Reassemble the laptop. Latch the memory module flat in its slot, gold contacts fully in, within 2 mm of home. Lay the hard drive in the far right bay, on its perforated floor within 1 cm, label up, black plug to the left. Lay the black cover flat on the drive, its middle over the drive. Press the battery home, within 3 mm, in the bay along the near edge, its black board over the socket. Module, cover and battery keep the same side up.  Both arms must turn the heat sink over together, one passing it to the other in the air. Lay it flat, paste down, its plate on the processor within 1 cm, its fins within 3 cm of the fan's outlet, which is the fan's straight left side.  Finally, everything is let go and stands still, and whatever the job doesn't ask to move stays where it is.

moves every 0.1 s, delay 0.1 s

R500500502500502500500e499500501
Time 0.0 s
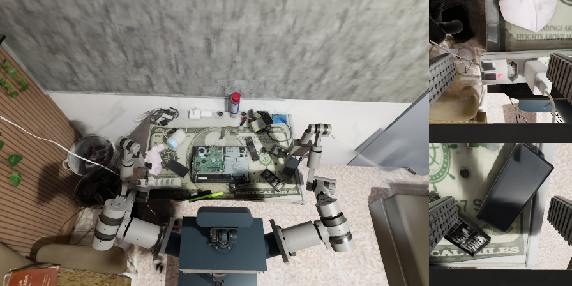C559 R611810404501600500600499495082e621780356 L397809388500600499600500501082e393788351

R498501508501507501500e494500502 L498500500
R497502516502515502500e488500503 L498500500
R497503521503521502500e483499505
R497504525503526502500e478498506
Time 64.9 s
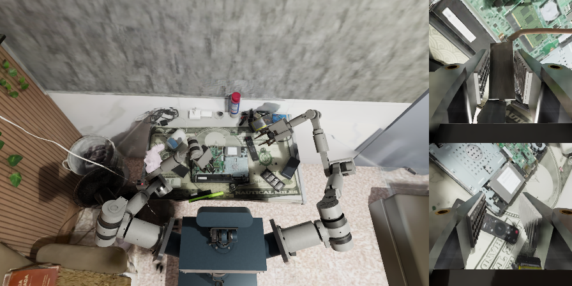C559 R562796429435576499448456573033e638759366 L495811393527596498559485579025e424776364

L515482494476488480500e501508493
L514479495477488479500e501508493
L513475498478489479500e501509492
L511473500478490479500e502507493
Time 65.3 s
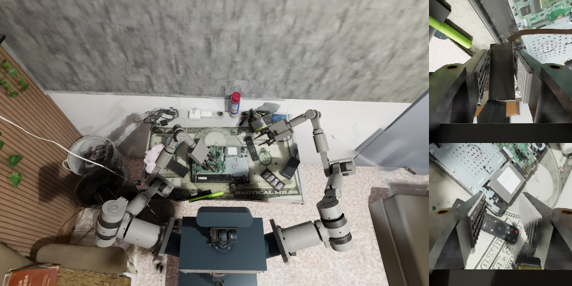C559 R562796429435576499448456573033e638759366 L501803390556578473542501591025e424779361

L509471502479491479500e501508493
L507470504480491479500e502507493
L504470506482492480500e502507492
L501472507484493481500e503506493
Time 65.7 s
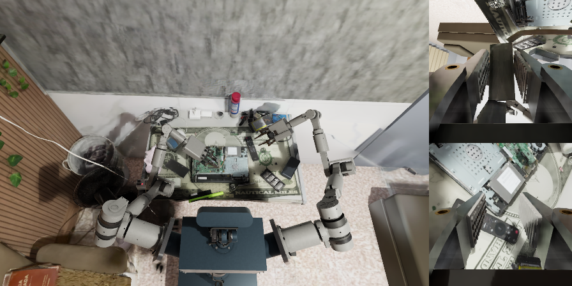C559 R562796429435576499448456573033e638759366 L505790391580546462533519592025e425782358

L498474509485493482500e503506493
L496476509486494484500e502505495
L495479509488495486500e502504496
L495483508491496488500e502503497
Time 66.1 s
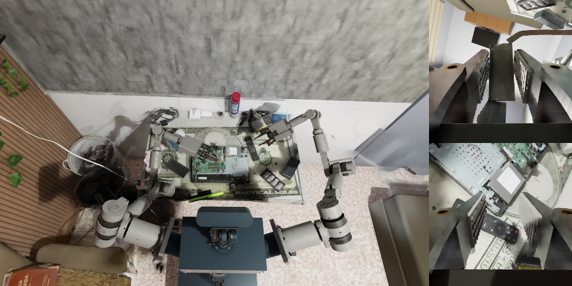C559 R562796429435576499448456573033e638759366 L504779394592515463531532590025e426784355

L495486507493497490500e502502497
L496490506495498493500e501501499
L498495503497499497500e500501499
L499498501e500500499
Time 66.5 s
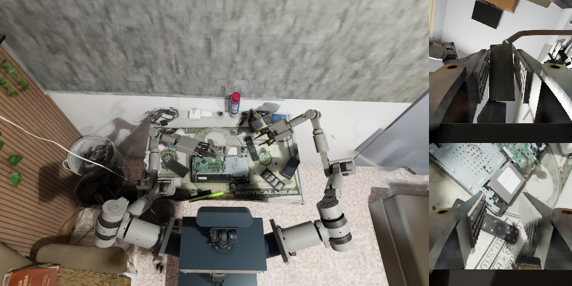C559 R562796429435576499448456573033e638759366 L502774397594500466532537587025e427785354

hold
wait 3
R471493488501494506500e490505501
R413474457503481518500e468515502
R379456429505472526500e452521503
